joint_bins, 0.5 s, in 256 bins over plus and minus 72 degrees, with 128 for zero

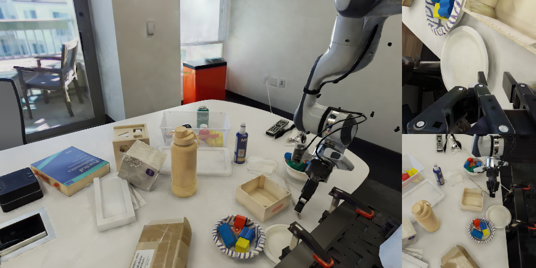R joints -30 49 -10 -125 48 120 75, 297 -115 56, -8 78 -62, 30 -58 -76, 26. Camera 44 529 639, 66 -59 -47, -65 -76 2

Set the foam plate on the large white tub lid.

128 129 130 128 129 130 127 74
